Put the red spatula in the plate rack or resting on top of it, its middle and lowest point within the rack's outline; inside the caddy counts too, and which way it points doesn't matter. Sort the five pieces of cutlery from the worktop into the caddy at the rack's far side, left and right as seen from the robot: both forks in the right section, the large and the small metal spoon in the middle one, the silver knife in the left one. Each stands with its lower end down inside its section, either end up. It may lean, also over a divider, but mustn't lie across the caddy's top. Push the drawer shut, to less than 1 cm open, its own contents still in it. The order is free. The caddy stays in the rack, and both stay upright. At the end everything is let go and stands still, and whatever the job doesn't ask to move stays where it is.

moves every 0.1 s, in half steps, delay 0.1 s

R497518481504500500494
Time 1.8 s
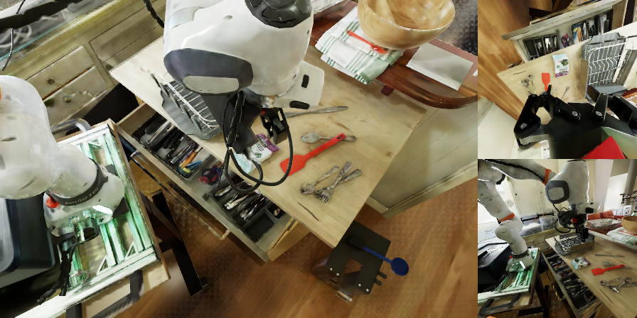C563 R513622338503597526449479584084e399518306

R493538460507502499494
R485572425514502497483
R482598397519502495488
R478616381524502495477
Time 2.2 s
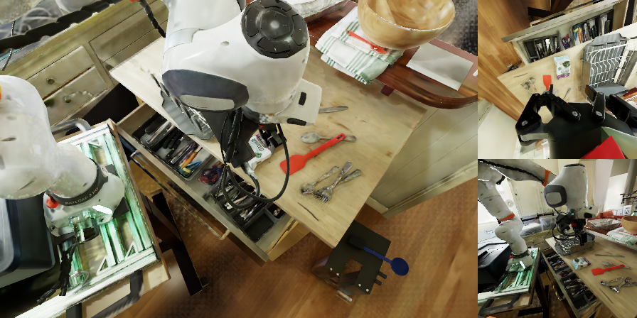C563 R512628332503596529450476583072e400518305

R476622374525502493487
R477624372523502492476
R481624373521502491484
R483626372521502491476
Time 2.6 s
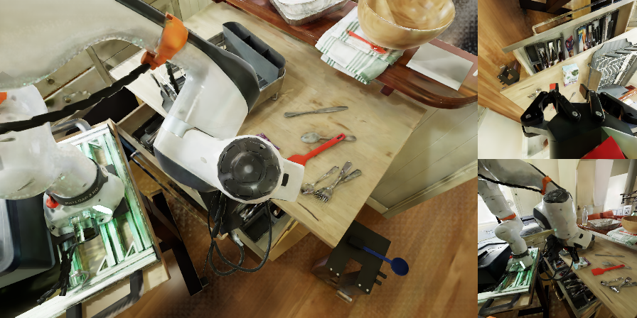C563 R507645314506590542452465581051e408519305

R484628370518502492482
R485630368519500495478
R491628364519500497487
R497636369519498495478
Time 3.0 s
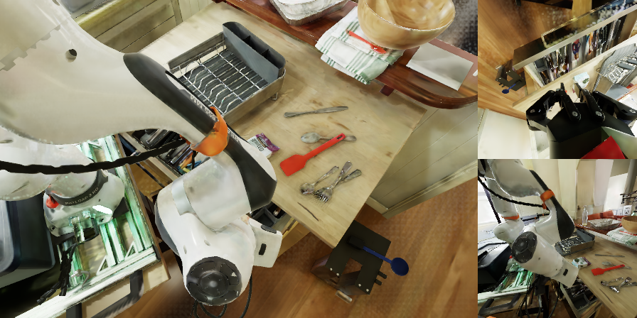C563 R502663296511585552453458578024e426523308

R499646376521498496487
R503654402521496496485
R506658422520496498492
R513658451519496497493
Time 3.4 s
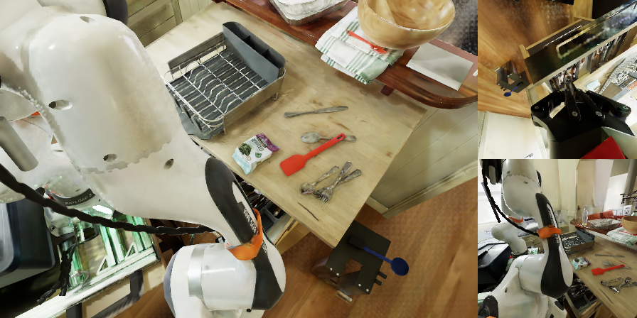C563 R499681278514579560454452574004e450538305

R518656471517496496500
R522652489515498495500
R524648499515498495500
R526632506516498493500
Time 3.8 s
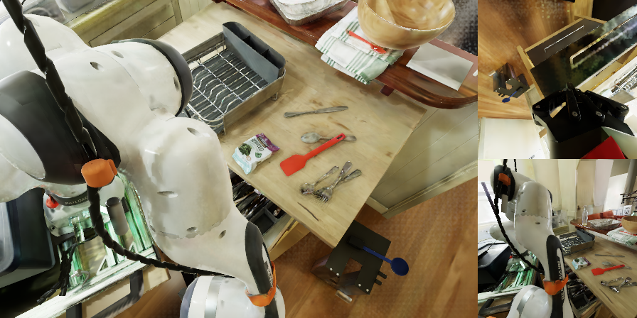C563 R499704274514575565454447571000e465557297

R527618509514498493500
R531582513511500494500
R534550516509500493500
R538522522507500494500
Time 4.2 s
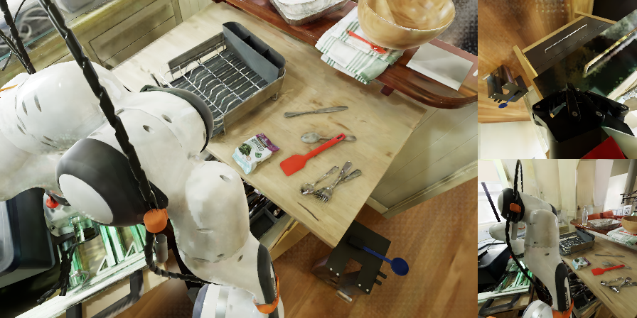C563 R501721276514571569454443568000e471572292

R541504526505500493500
R540496529505502493500
R538496533506502496500
R547498548506502496500
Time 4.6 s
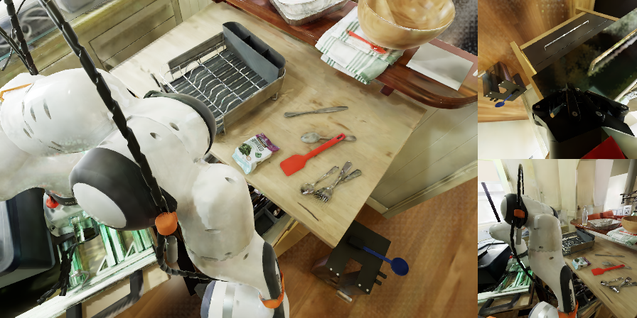C563 R505723279515570570452443567000e472575292

R560500566508502497500
R577502586510502497500
R592502603512504498500
R599504612514504497500
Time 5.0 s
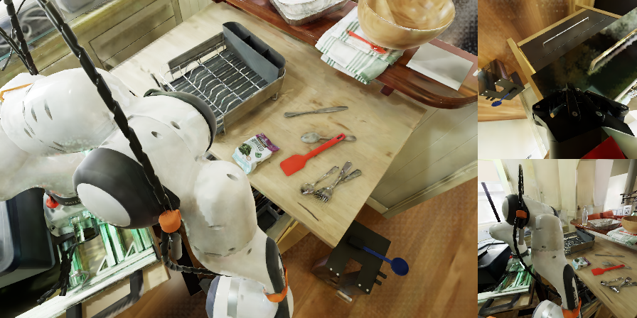C563 R509723284515568572451442565000e473576293

R602504615512504496500
R599506612512504496500
R593506605512504498500
R583508592511502500500
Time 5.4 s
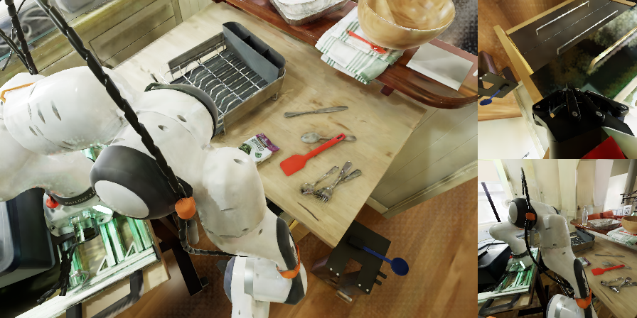C563 R521723299516564575450439562000e474578297

R574508582509502499500
R560510564506504500500
R547510548
R539510536
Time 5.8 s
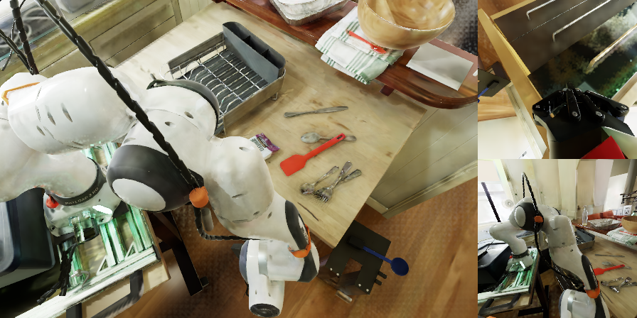C563 R531723311517560578449437559000e475580300

R534510527502504501500
R534510527
R536510528
R531510524
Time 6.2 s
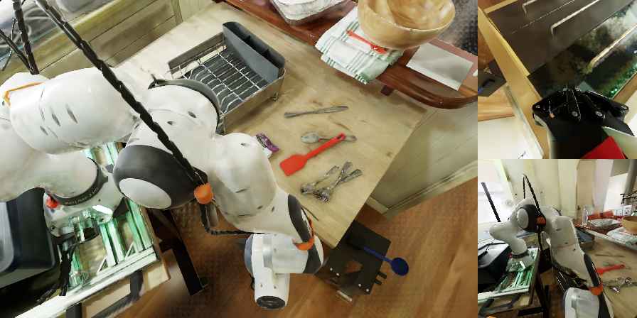C563 R534723315516559579449436558000e476581301

R528508520
R524508516
R522506515
R522506515
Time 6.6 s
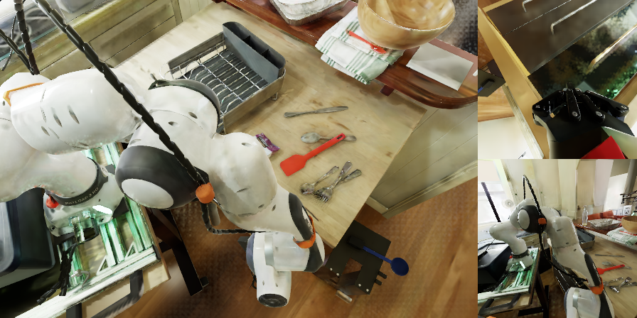C563 R535723316516559579449436558000e476582302

R522506515
R522506515
R522506515
R509496495497502503500
R495486474495498507500
R470466440488494513500
R445444408482488518500
R439398410469486524514
R440358430462484525511
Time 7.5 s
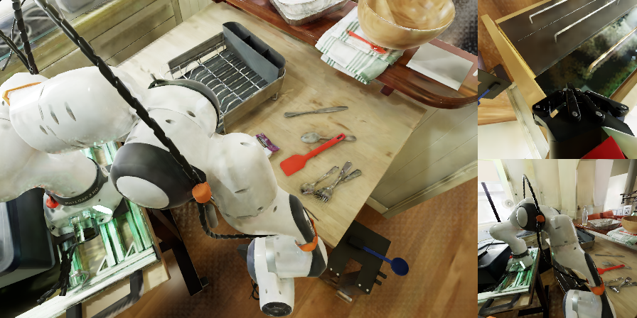C563 R532722307511565575450438560001e475579302

R455324473453486526523
R465308507446486526514
R476308538441488523524
R480314550440490521515
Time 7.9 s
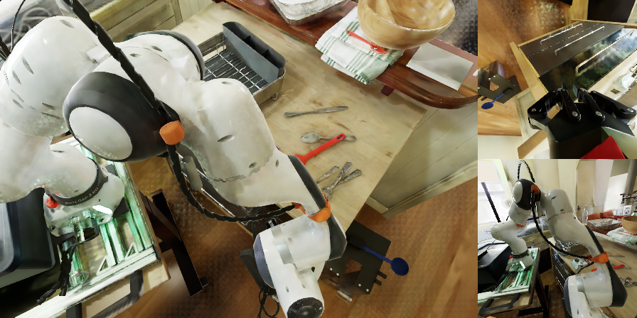C563 R529700298495581559452446569023e469561311

R501348576443492513519
R521378595448496507512
R544428613457498500506
R559466619463500496500
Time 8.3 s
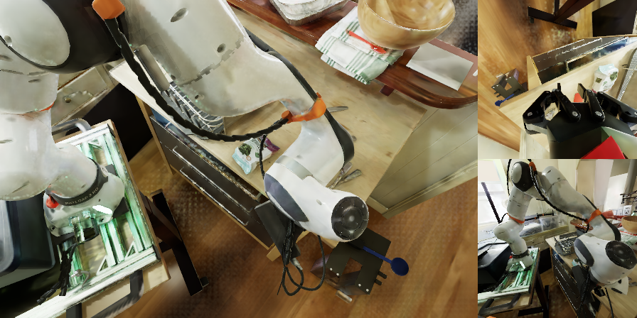C563 R533678311487593534450464579044e456544327

R570492619466502493500
R583504614469502492500
R596508615470502490500
R604512616470502490500
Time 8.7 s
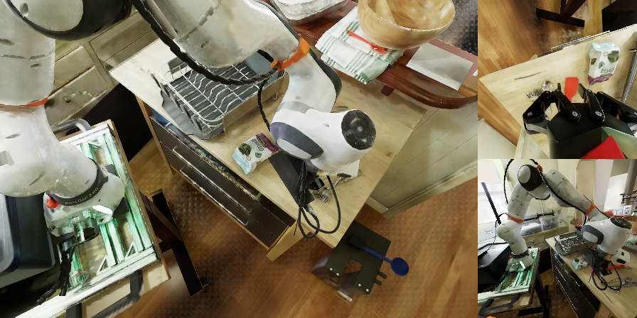C563 R543674331490598519449478583044e452543338

R602524609470502488500
R598536603470500488500
R579550571475500488500
R561558542480500490500
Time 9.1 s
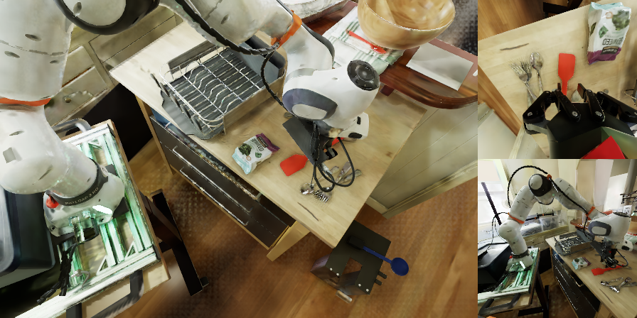C563 R555676350496600507448492585044e454551348

R540546514486502492500
R528528496491502496500
R518510492494502498500
R516498493
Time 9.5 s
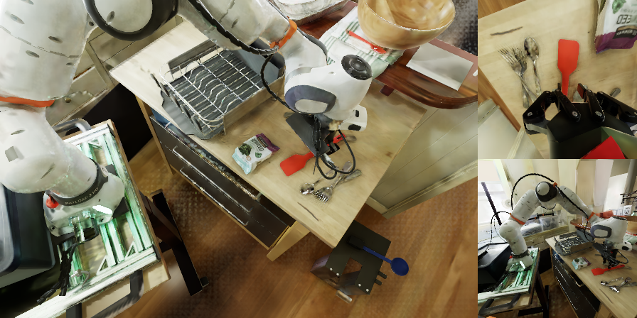C563 R560683354499600501447498585044e457558353

R513496495
R509496493
R506500496
hold
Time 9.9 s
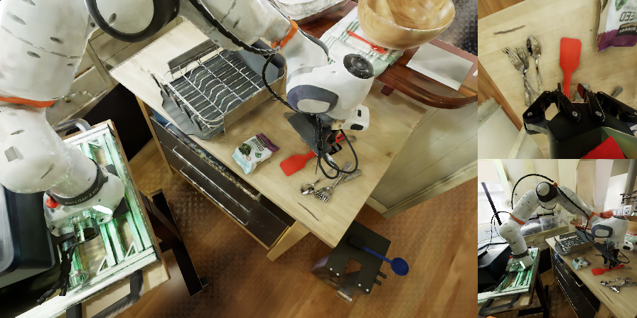C563 R561682353500600500448500585044e457559353

hold
R499504502
R498504504
hold
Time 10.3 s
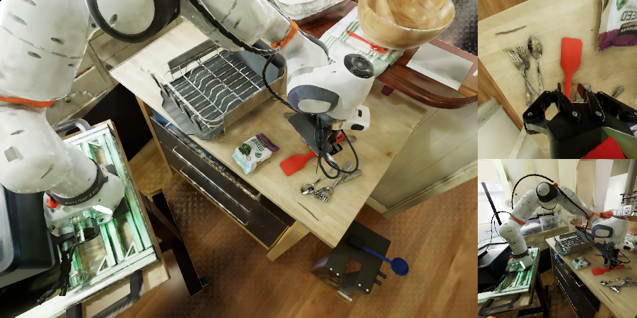C563 R562682353500600499448500585044e457559353

hold
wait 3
R500504500
R501510503
R501514503
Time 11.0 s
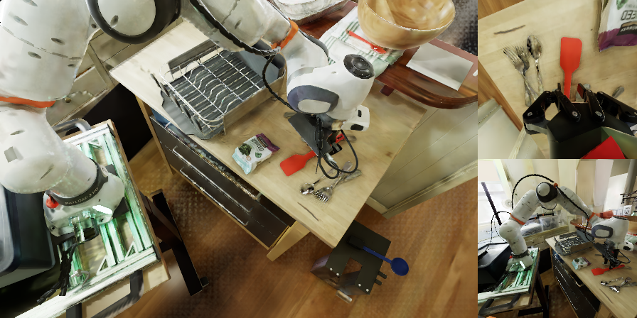C563 R561683353499600500448500585044e457559353

R503518503
R503520503
R505520504
R505520504
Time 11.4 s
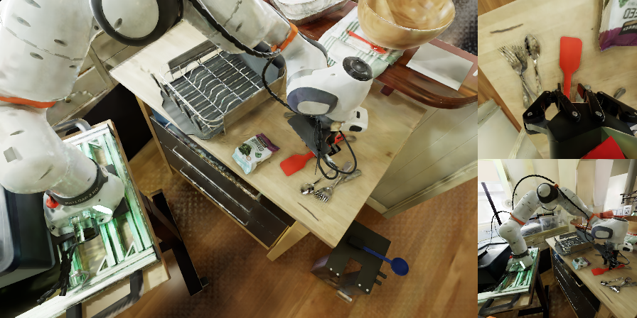C563 R561685354499600500448500585044e458560353

R505522504
R506520502
R504520502
R504520502
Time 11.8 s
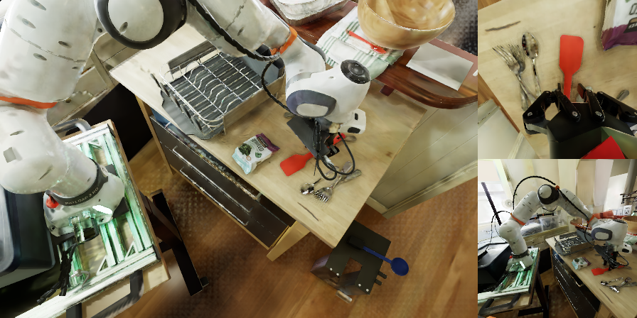C563 R561688354499600499448500585044e459562353

R506520502
R506520502
R505520504
R505520504
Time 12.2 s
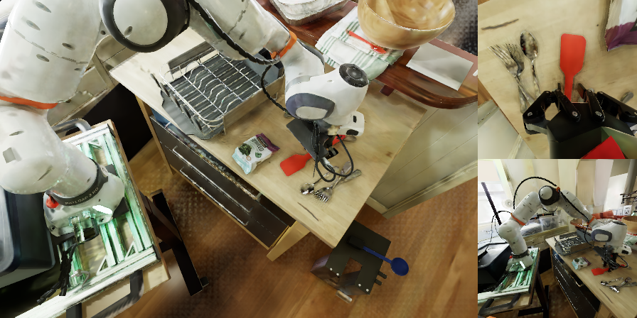C563 R561690354499600499447500585044e460564353

R505520504
R505522504
R505520504
R505520504
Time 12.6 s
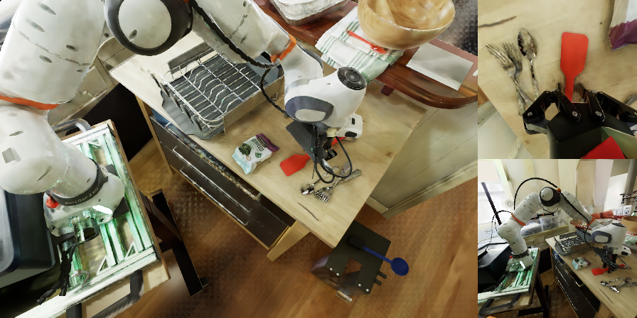C563 R561693354499600498447501585044e460565353

R505522504
R503526503
R500500500500500500500
hold
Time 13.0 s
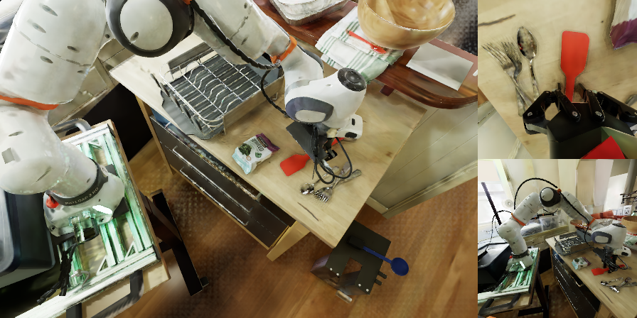C563 R562693354499600499447501585044e461565353

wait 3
R500498500
R500498500500500500460
R500498500500500500460
R498498499500500500460
R496502498500500500468
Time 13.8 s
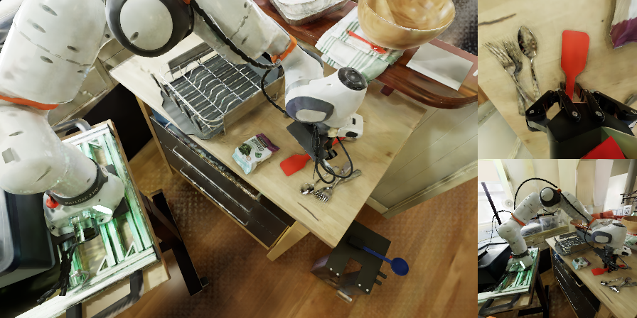C563 R562693354499600499447501585028e461565353

R496502498499500502476
R494502498499500502476
R494502498501500503476
R494502498
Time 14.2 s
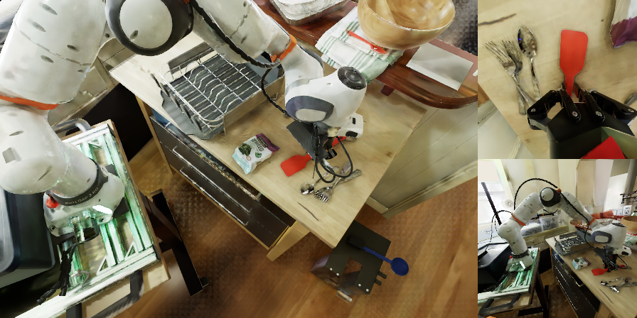C563 R562692354499600498448501585024e460565353

R494502498
R496502498
R496502498
R496502498
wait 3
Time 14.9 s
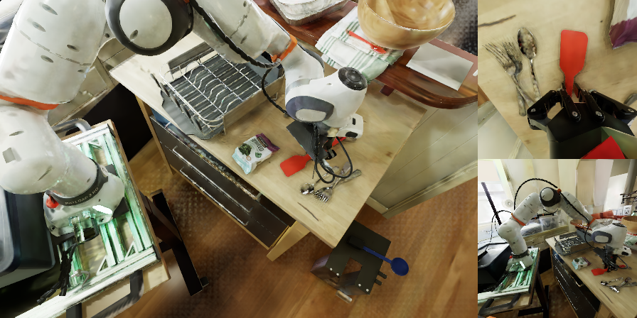C563 R562692354499600499448501585024e460565353

hold
R498476499500502500490
R500450500
R493402508499512497490
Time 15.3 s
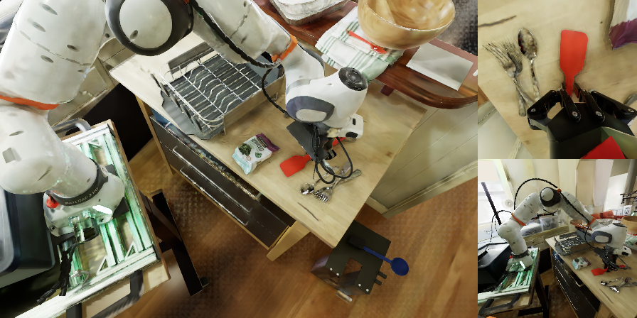C563 R561692353498600499448500585024e460565353

R491356518500518496490
R466328546498536495490
R437322569499550493490
R407340589499562493490
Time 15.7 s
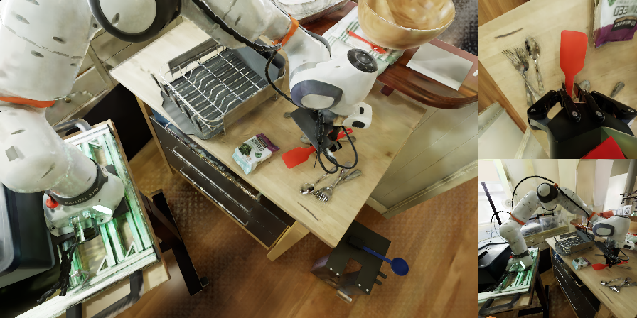C563 R562678356499600498456501590024e455558354

R385364600498568495490
R372394607500572496490
R366416610500572496490
R364438611500572496490
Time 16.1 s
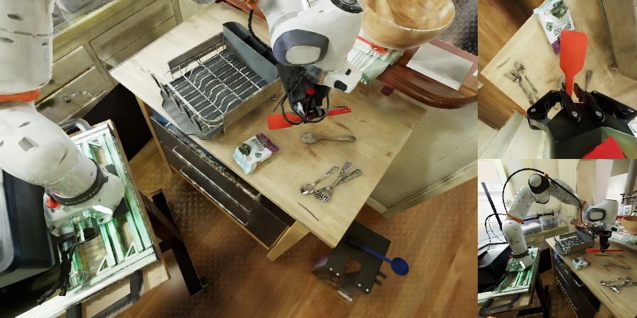C563 R549660372500600497486503599024e440546358

R364452611502570496490
R368464612502568496490
R371472614503568497490
R376480613504566495490
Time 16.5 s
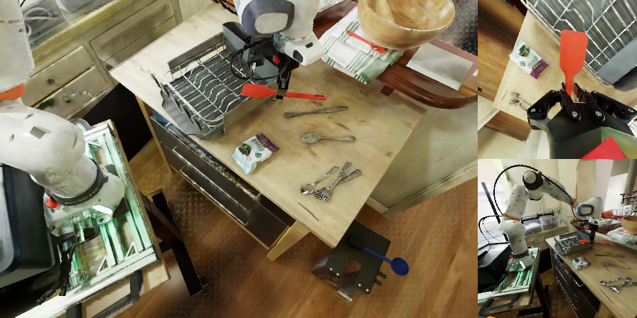C563 R529655390498600496519504598024e427539361

R378484612504564495490
R380486613504564495490
R383486616507564494490
R390486615507562494490
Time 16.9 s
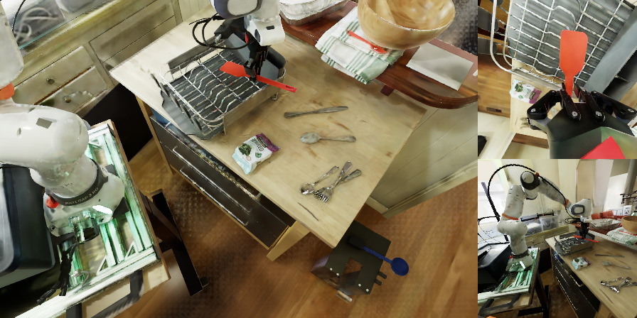C563 R511656408496600496548505588024e417537363

R398484612509560493490
R422484591509550493490
R443484570509540493490
R471484540509528495490
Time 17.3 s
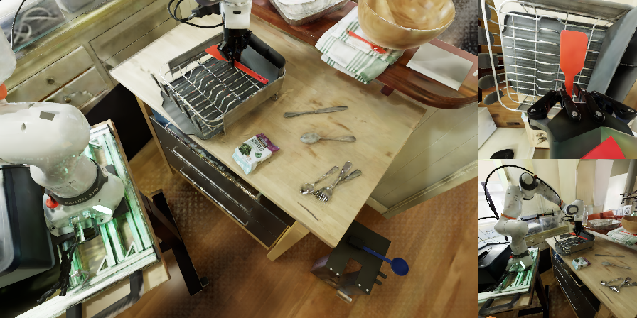C563 R495657424496600497568505573024e409536365

R492484520509518495490
R504484510509512495490
R508484507509510495490
R504484510509508495490
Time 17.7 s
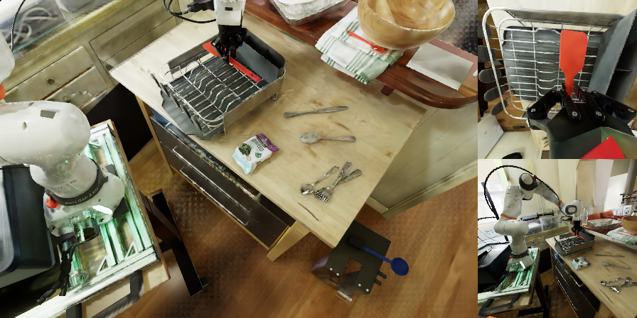C563 R492656427496600497573505568024e407536366

R502486512507508494490
R498486510506506496490
R495488507505504498490
R494490504
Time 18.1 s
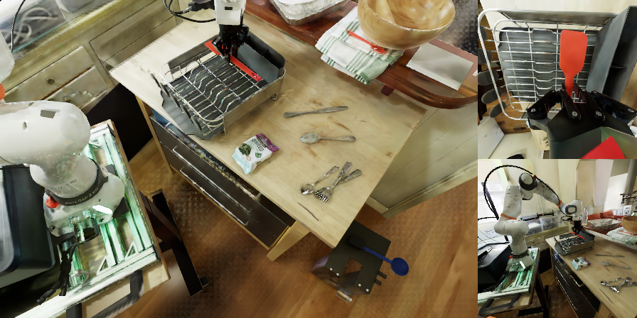C563 R493656428498600499575502566024e407536365

R496492500
R497496497
hold
hold
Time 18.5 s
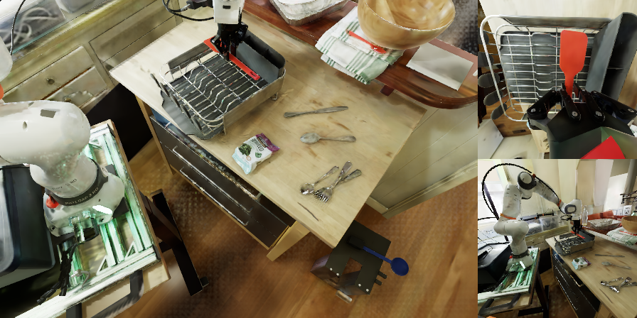C563 R492654428498600501576501565024e407535364

R503502499
hold
R504502500
R504502500
R505502498
R504502500
R504502500
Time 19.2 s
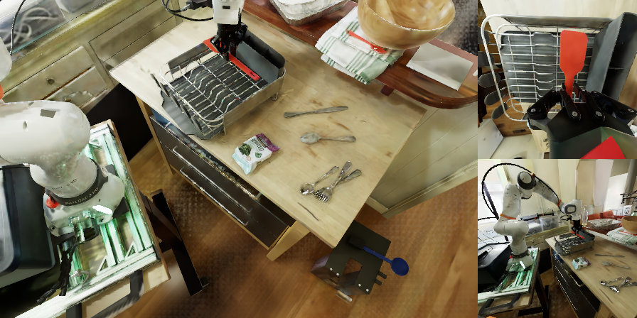C563 R492654428498600501576501566024e407535363

R504502500
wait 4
R501528507
R499554513
R498588516
R496614520
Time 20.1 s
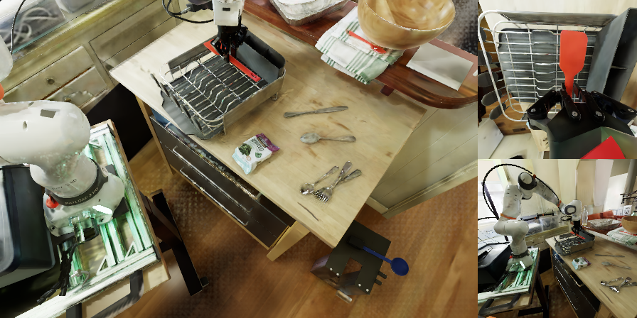C563 R492657428499600500575501566024e407536365

R498614516
R502602512
R504578512
R503556514505498504490
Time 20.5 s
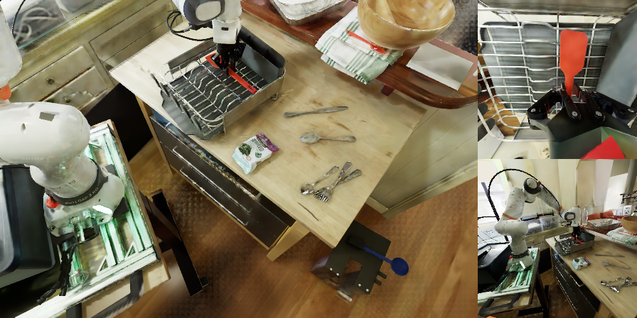C563 R491673428500600498576501565024e408543372

R502532516505498504514
R501516518507498505511
R499508517507498505511
R498504516507498505506
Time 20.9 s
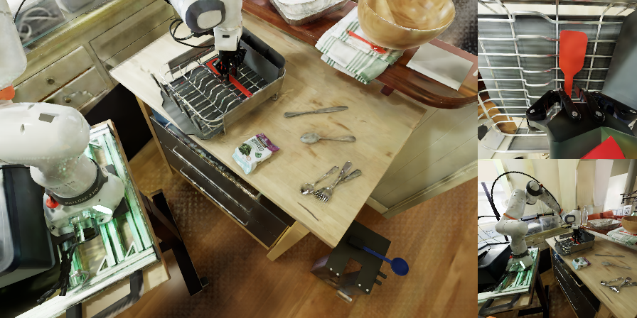C563 R492678428501600497576501565032e409546375

R497506514507496505500
R495508513507496505500
R496508509505498504500
R498504506
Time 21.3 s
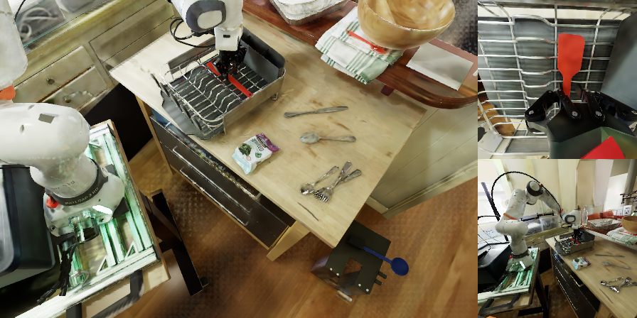C563 R492678429499600499576501565035e410546375

R498502504
hold
hold
hold
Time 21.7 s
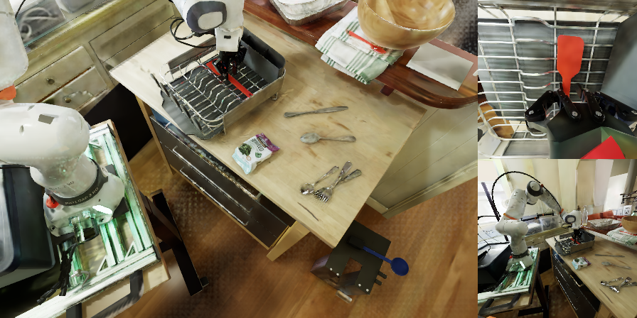C563 R492678430498600501576501566035e411546375

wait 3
R501474498
R501446498500496500500
R509398495499492497500
R510354487498488499500
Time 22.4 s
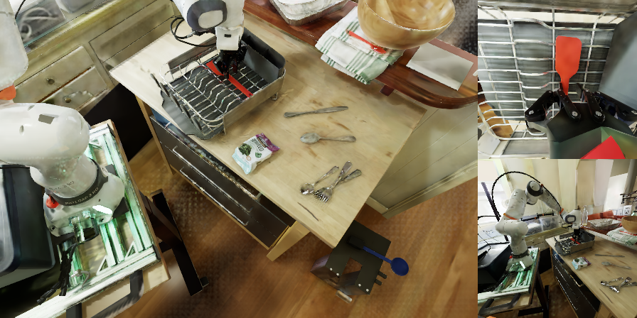C563 R493676431500600501575499566035e411545374

R540348467497474501500
R571360447497464501500
R608396427497454501500
R632424416496450500500
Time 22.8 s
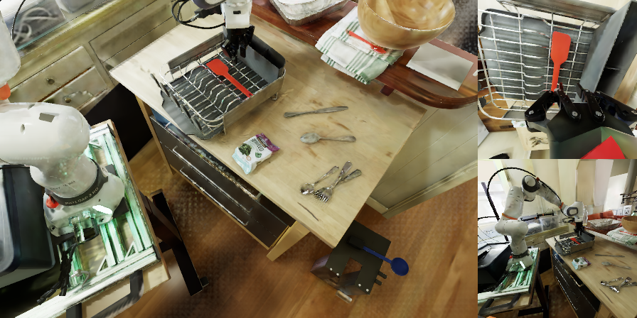C563 R502657429503600502565496576035e412539368

R643446414494446500500
R645458421492444499500
R645476430490440498495
R648494433488438497495
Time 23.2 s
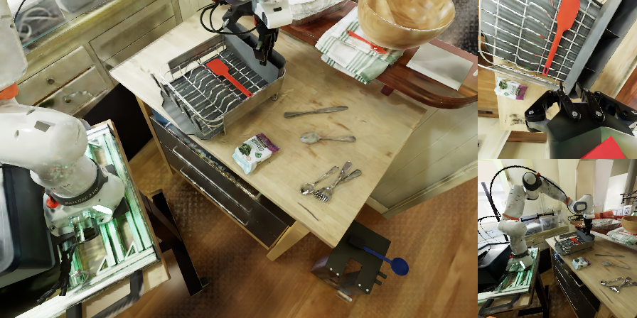C563 R525648417505600504543494590035e422539363

R644532438488436497495
R641566441486438497500
R624606451488442497500
R609634460490446498500
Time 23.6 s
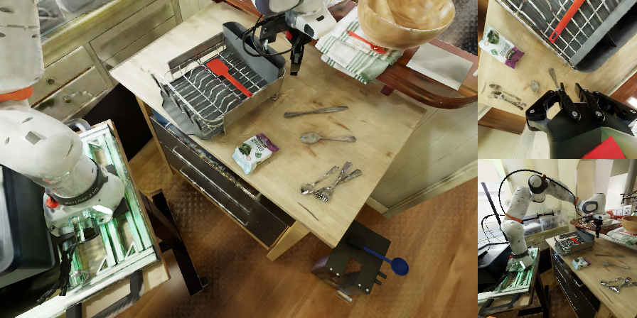C563 R546651406507600503514496599030e435546363

R598644473493454497500
R591644479495462496500
R574616489497472497500
R560590496497482497500
